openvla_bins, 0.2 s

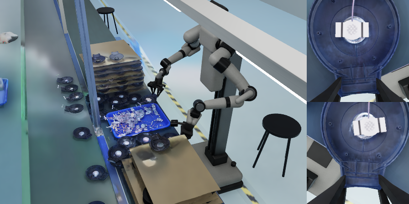R 16 -53 2247, -20 93 31, -80 -34 49, 41. L 175 222 1842, -34 75 57, 11 -57 82, 42. Base. Camera 1245, 0 -83 -56

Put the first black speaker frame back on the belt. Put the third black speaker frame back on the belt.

127 128 127 127 126 128 0 128 129 127 127 128 128 0 128 128 128
